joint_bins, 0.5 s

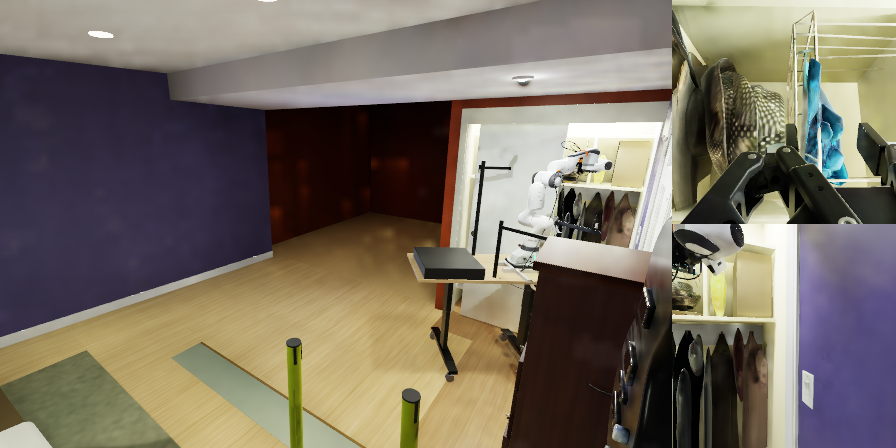R joints 33 -10 -15 -97 88 107 2, 383 -483 817, 100 1 1, -1 2 100, 49. Camera -2634 1396 1067, 96 5 -26, 5 -100 0

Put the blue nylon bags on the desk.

129 127 130 128 128 131 128 142
